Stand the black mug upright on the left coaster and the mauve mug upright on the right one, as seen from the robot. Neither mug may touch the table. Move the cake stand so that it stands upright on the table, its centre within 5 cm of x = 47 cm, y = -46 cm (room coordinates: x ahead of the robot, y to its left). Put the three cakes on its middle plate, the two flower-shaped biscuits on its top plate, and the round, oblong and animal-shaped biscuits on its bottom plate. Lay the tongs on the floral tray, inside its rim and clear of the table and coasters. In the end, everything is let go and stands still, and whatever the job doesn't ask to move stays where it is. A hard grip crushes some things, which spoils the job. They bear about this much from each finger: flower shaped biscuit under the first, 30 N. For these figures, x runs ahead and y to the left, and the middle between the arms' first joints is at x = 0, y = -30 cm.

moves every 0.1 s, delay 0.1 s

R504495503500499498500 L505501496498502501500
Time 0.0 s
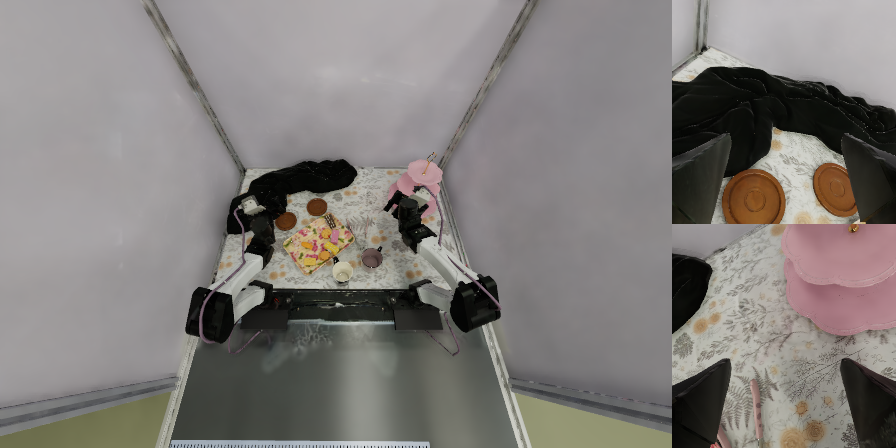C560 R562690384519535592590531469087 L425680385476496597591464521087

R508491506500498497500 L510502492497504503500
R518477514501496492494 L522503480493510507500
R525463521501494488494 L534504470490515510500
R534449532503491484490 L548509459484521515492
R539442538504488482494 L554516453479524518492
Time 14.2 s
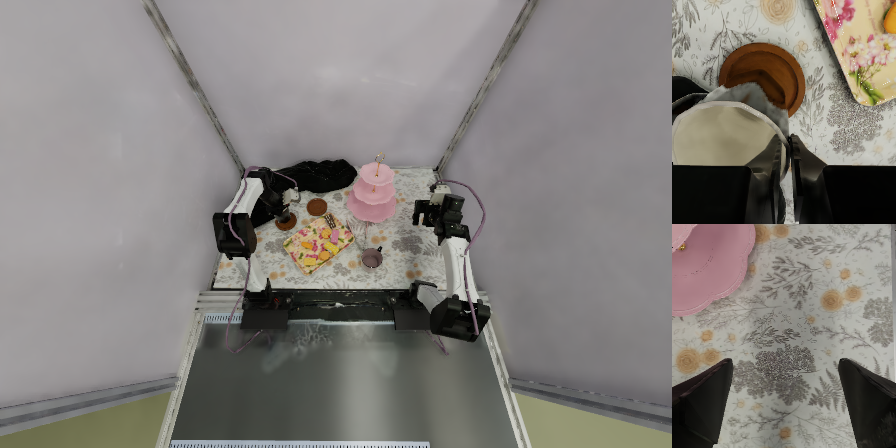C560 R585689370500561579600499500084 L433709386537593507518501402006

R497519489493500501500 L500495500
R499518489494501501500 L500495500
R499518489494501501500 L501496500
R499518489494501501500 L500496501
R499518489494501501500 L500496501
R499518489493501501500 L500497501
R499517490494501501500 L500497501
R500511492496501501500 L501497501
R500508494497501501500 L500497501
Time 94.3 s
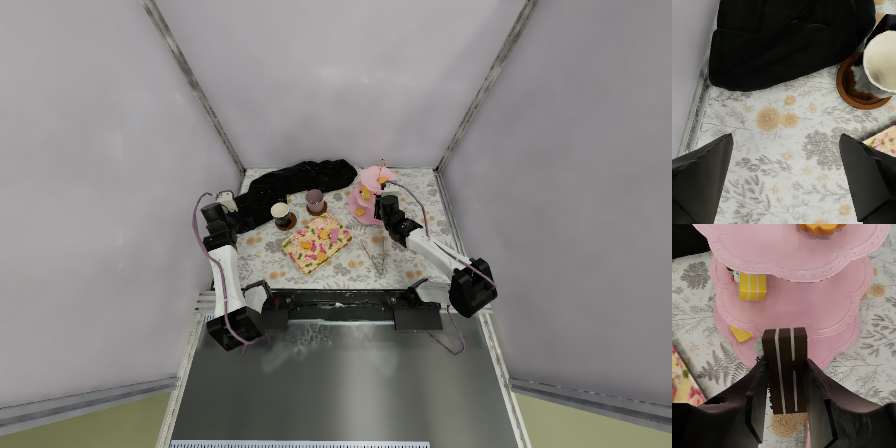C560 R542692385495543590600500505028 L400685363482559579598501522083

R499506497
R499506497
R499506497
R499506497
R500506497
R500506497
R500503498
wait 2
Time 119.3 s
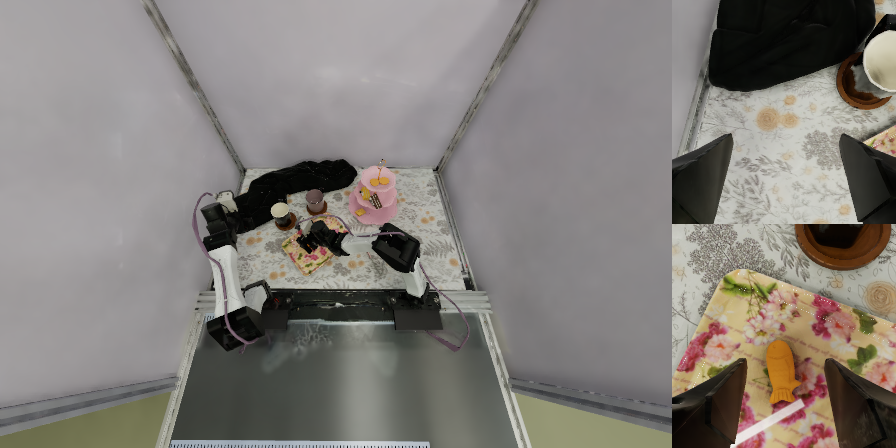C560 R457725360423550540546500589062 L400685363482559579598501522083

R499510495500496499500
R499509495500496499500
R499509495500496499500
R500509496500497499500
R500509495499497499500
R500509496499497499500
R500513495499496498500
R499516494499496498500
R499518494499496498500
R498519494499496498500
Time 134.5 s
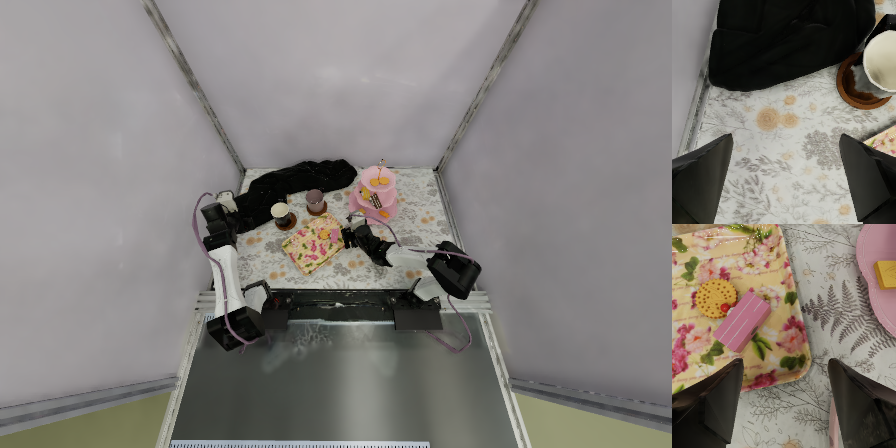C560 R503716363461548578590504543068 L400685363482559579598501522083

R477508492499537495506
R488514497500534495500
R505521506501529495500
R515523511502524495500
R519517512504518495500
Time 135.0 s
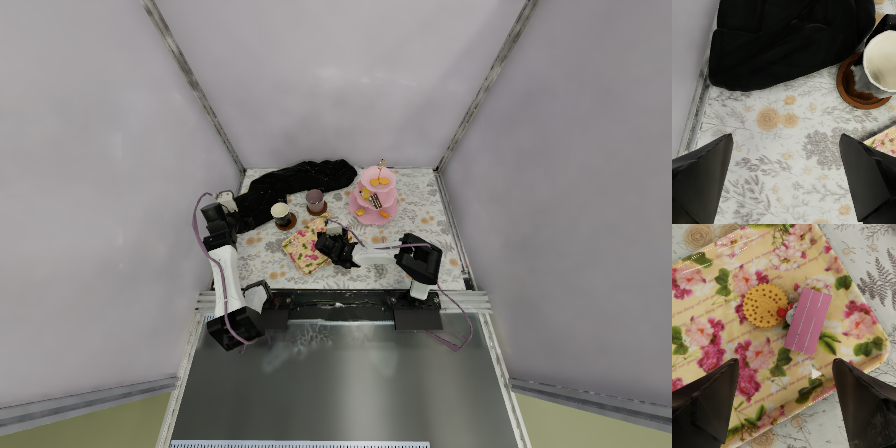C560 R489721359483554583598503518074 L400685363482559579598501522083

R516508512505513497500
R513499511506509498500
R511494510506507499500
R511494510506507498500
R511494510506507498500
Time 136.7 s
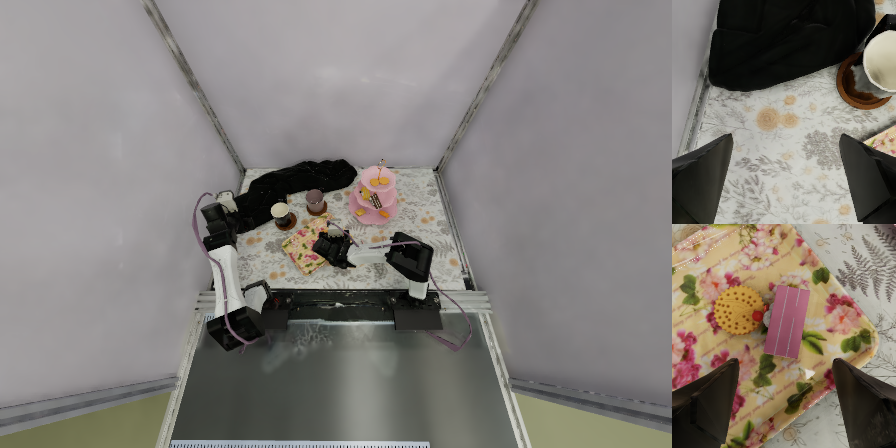C560 R492725360494552585600500507074 L400685363482559579598501522083

R503499503
R503499503
R503499503
R503499502
R503499502
R503499502
R503499503
R503499503
R503499502
R501502504501503499500
R500505505501506499500
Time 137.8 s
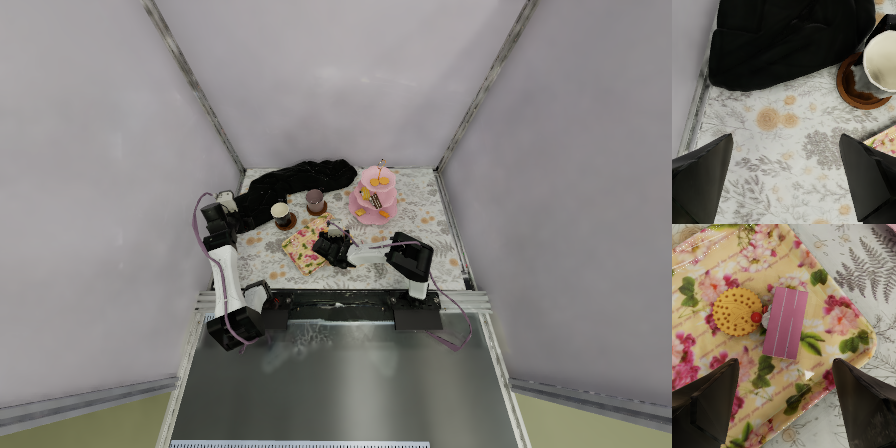C560 R493725361494551586600499507074 L400685363482559579598501522083

R499511509501509499500
R499516511500511499500
R503519511500509499500
R505520510500507499500
R508515508501505500500
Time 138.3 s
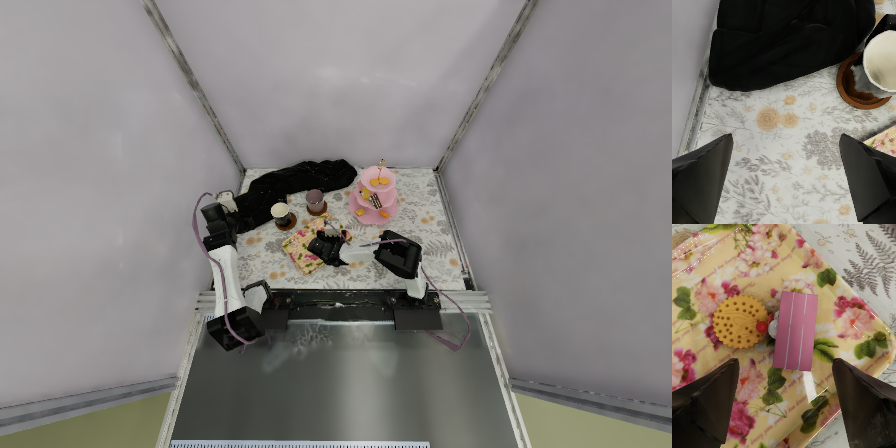C560 R490730364502552586600499499074 L400685363482559579598501522083

R505511507501503500500
R502505505502502501500
R502502504
R503501503502501501494
R503501502501501500494
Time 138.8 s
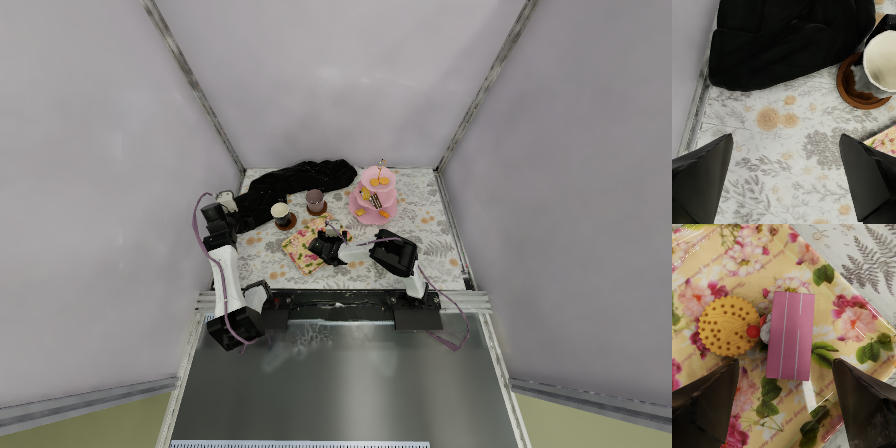C560 R491733365504552586600499497074 L400685363482559579598501522083

R504501502501501500488
R505502501501501499488
R505502501501501499488
R505502501501501499488
R505502501501501499488
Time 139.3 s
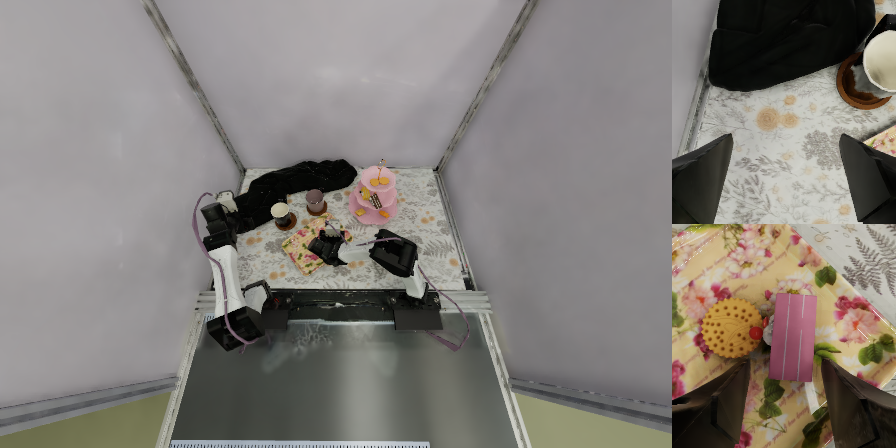C560 R491733365503551586600499497055 L400685363482559579598501522083

R505502501501501499488
R505502501500501499488
R505503500500501499488
R505504500500501499488
R505504499500500499488
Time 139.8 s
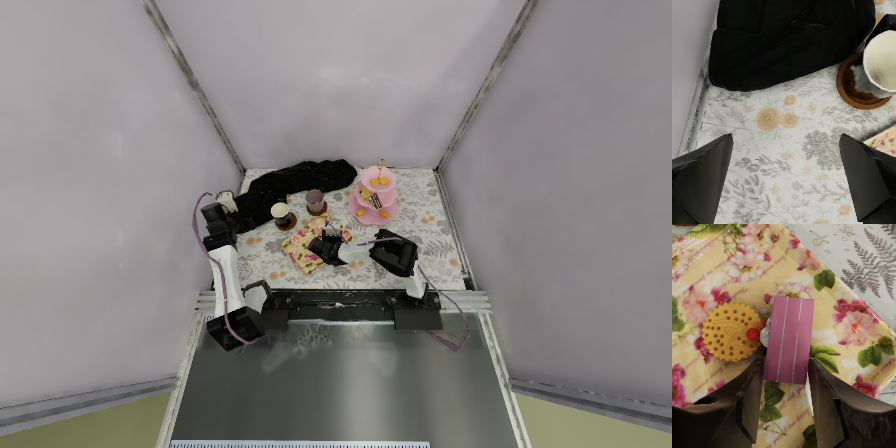C560 R491732366504550586600500496034 L400685363482559579598501522083

R504504499499500499488
R505504499499500499488
R505504498499500498488
R505504498499500498494
R505504498499500498494
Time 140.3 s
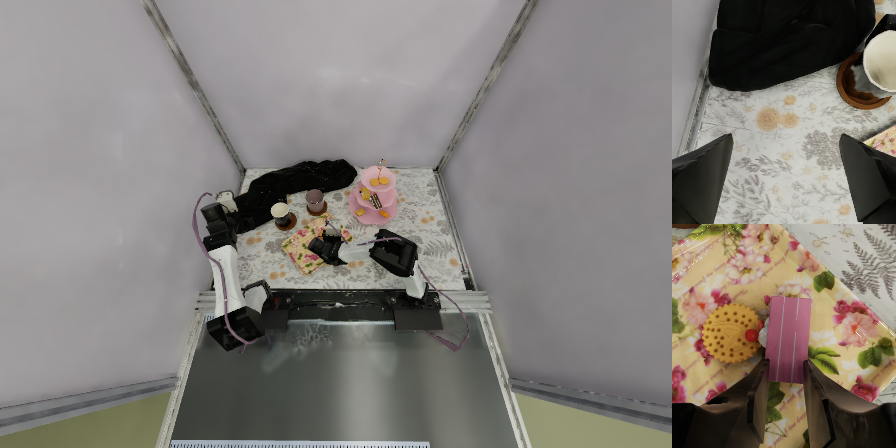C560 R491732366504550587600500495026 L400685363482559579598501522083

R505497498499500498494
R505491498499500498504
R511474496499498498500 L506503500
R517458495499496499500 L512506500
R532442491499490500500 L528514501
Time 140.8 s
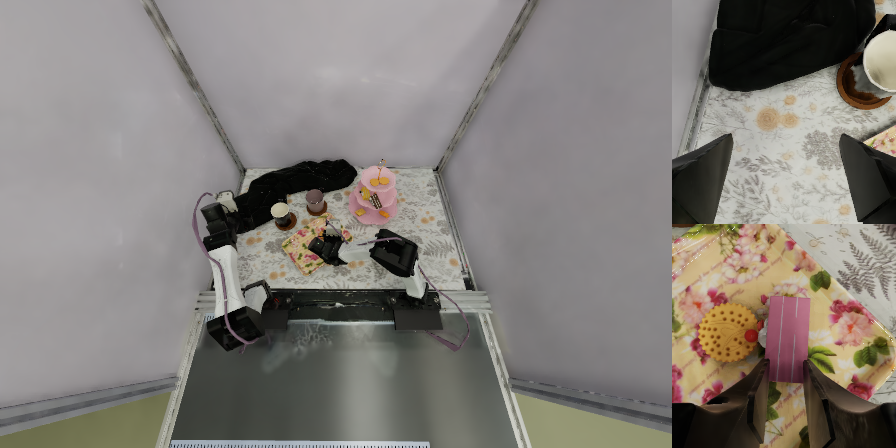C560 R492731366505550586600499495026 L400685363482559579598501521083

R543435488499485500500 L542522502501500500500
R555440483498479498500 L557528504503498500500
R556445482498475498500 L562530506504495500500
R556451480497471497500 L564530508506492500500
R554454479497469496500 L562529510507489500500
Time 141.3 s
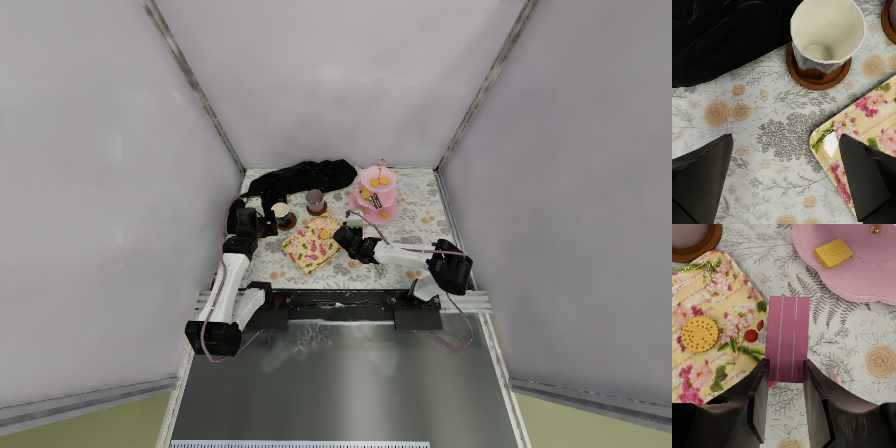C560 R513706363492548587600502508026 L424695363492560579600502509083

R552463484497467495500 L560529512508486499500
R551473488496465493500 L560530513508486499500
R550492503495464492500 L561529513509486498500
R545503514494461492500 L564527513510487498500
R538510526495458494500 L566523516512488496500
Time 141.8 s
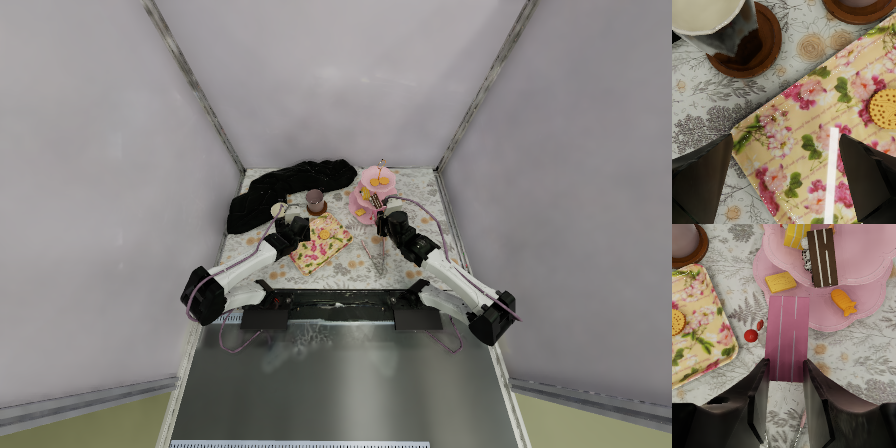C560 R542688365476546585596502526026 L453712364489562578599507509083

R530508534497454498500 L570518521514490495500
R525496542502451502500 L562517525514491494500
R524484548507451505500 L553518526513493494500
R525480549511452506500 L538515524511493495500
R526478548512454507500 L528511522510495495500
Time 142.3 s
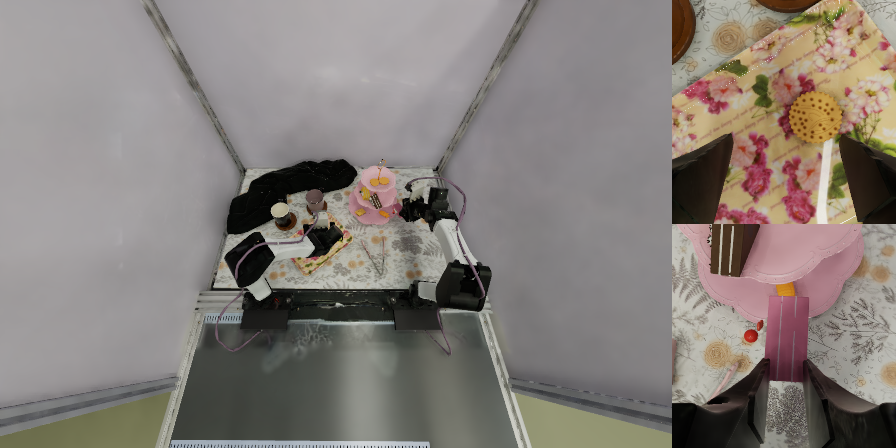C560 R569698383457561566585503552026 L476727369485557581599507513083

R519481542511457507500 L519503517509496496500
R510486534509461508500 L513497513508497497500
R491489518507467508500 L508493509507497498500
R478488508506474509500 L505491507506497499500
R470486499505481510500 L503492505505497500500
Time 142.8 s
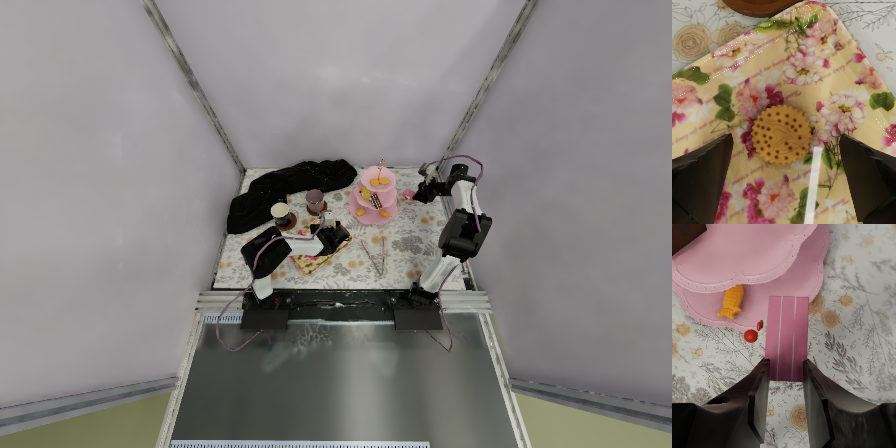C560 R583699403436559548560500580026 L482731373486555582599503515083

R469483498505487510500 L502493504504497501500
R471482499505490510500 L501493503504497501500
R475482500505492510500 L500494503504497501500
R479482500505493510500 L498495502504497502500
R480482500505494509500 L498495502504498502500
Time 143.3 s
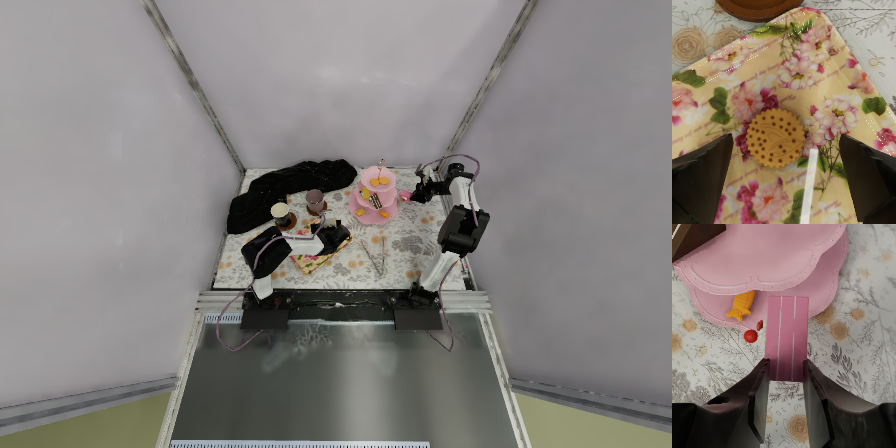C560 R580700402431559543553500585026 L483730374486554583599501516083

R481482500505494509500 L498495502503498502500
R481483500504494509500 L499495502503498502500
R481483499504494510500 L498496501503498502500
R481483499504494510500 L498496501503498502500
R481482500505494509500 L498496501503498502500
R481482500505494509500 L498496501503498502500
R481482500505494509500 L498496501503498502500
R481483500504494509500 L499496501503498502500
R481483499504494510500 L499497501502498502500
R481483499504494510500 L500498501
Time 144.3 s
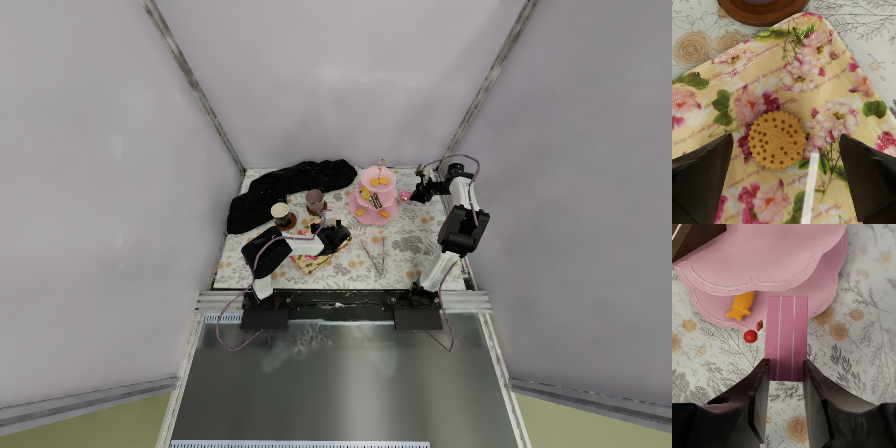C560 R580700402431559543553500585025 L483730374485552584599502517083

R481482500504494509500
R481483500504494509500
R481482500505495509500 L498500499
R481482501505495509500 L498501499
R481483500504495509500 L498501499
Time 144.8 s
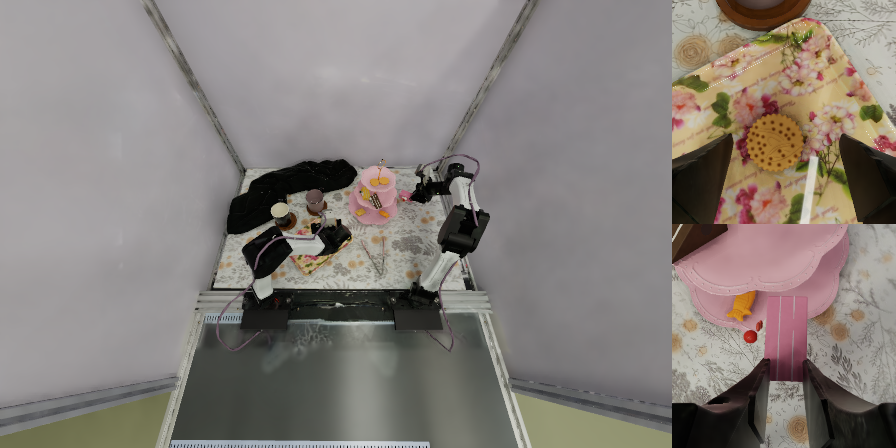C560 R580700402431559542553500585025 L483729375484551584598501518083

R481483500504494509500 L498501499
R481483500504494509500 L499501499
R481483500504495509500 L499501499
R481483500504495509500
R481483500504495509500
R481483500504495509500
R477483501505494510500 L498502499
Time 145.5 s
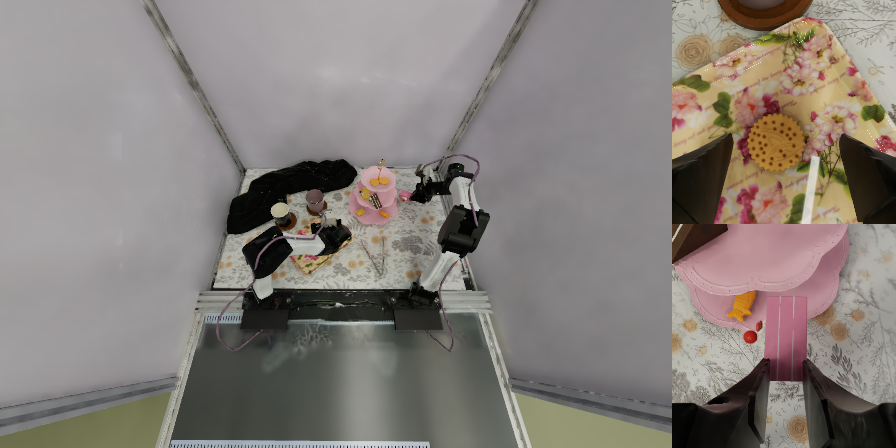C560 R580700402431559542553500585025 L483729375483551584598502518083

R473483503505494511500 L497504499
R464486507505493511500 L494509500
R456489510505493512500 L492515501
R451493512504494513500 L492520503
R450497511503494513500 L491524504
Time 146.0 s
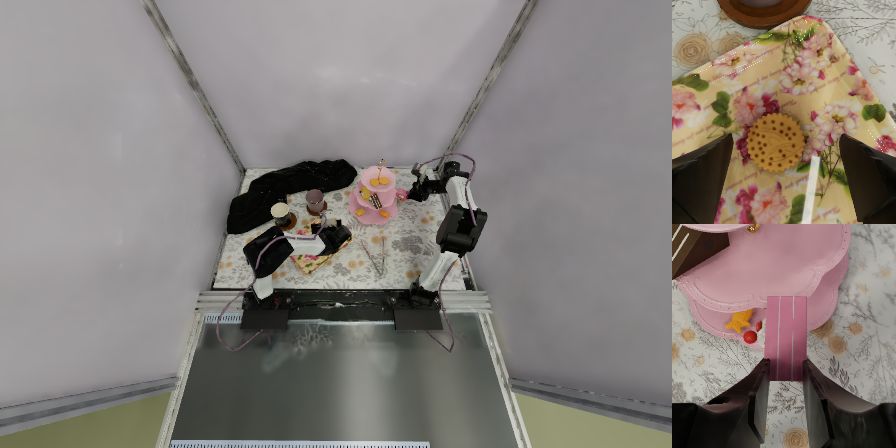C560 R575700405430557542550498586025 L483730375483551584598502518083

R454496511503495513500 L492520504
R458495510504495513500 L493515504
R462494508503495513500 L493509504
R465495505502494512500 L493506504
R470495502501494511500 L492506502500501500494
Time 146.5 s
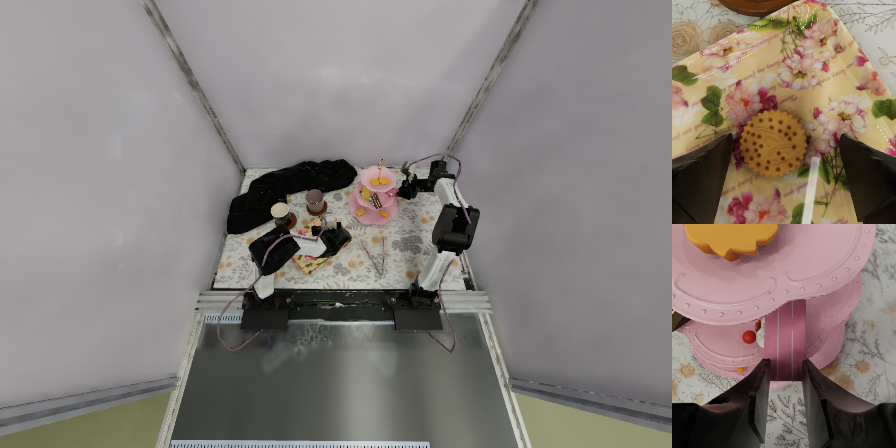C560 R565701410427553543549498587025 L483735375484551585598502518083

R474496500501494510500 L492506501499501501494
R478496497500495510500 L491507501499500501488
R480496495500495509500 L492506501499500501488
R481495493499494509524 L492506501499500501488
R481495493499494508524 L492505501499500501488
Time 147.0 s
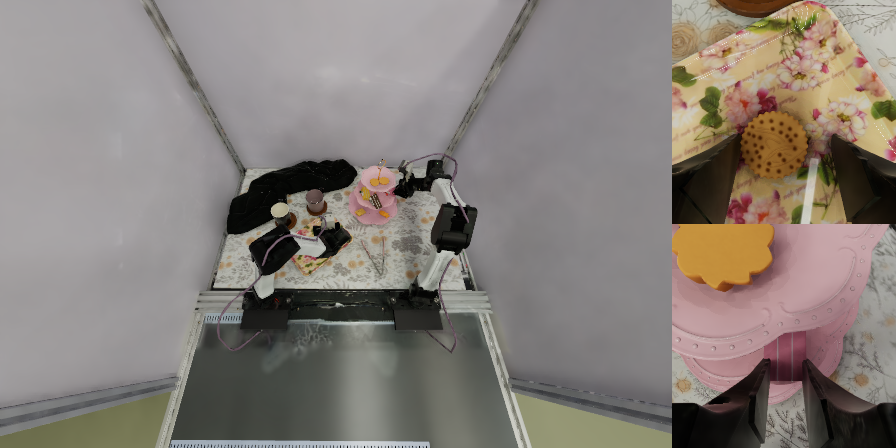C560 R562702412426551544550497587027 L483736375484551585598501518068

R481495492499494508520 L492505501499500501488
R482494492499494508500 L492505501499500501488
R490490488499494508500 L492505501499500501488
R498487484499494508500 L492505501499500501488
R500486483499496508500 L493499501499500501488
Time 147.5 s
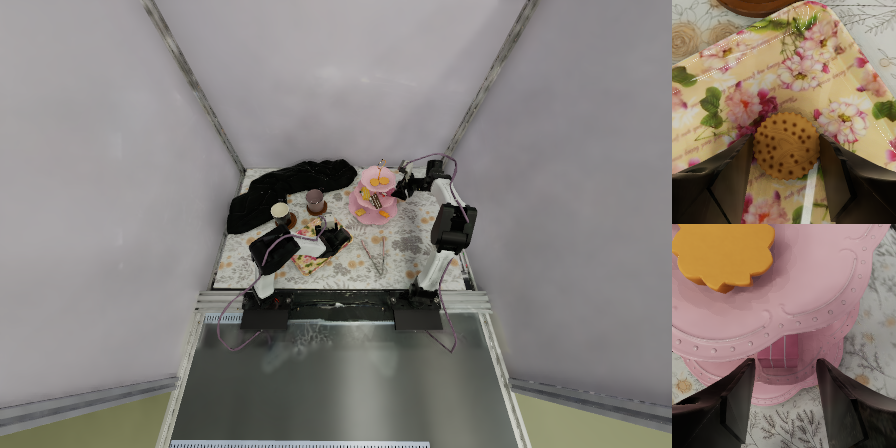C560 R562702411426551543550499587049 L483736376484550585598501518049

R500483484500499508500 L494494500499501501488
R503478485500506507508 L501483498499502501494
R505474482500512506508 L509472497499503501494
R513470479499521504513 L527464497501506500494
R521468479499527502508 L546457498503508498504
